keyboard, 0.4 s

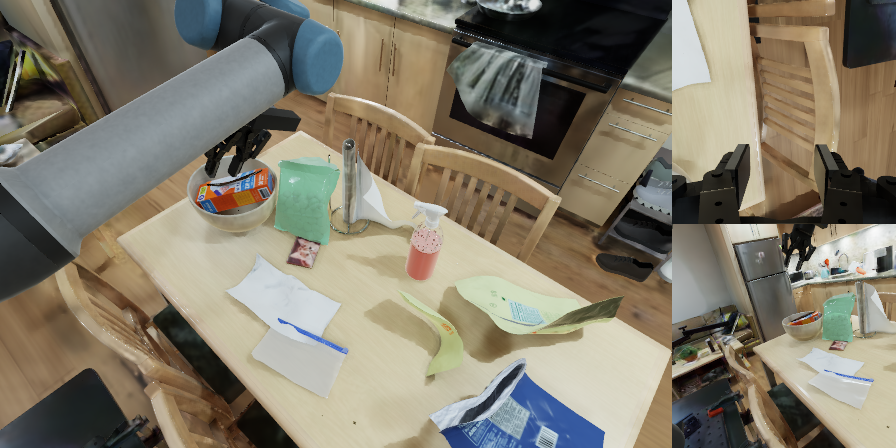R -205 479 564, -46 86 -23, -63 -49 -60, 39. Camera 917, 0 75 66, 100 0 0

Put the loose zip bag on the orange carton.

> d132 f133 s27 k6 e14 j7 x1
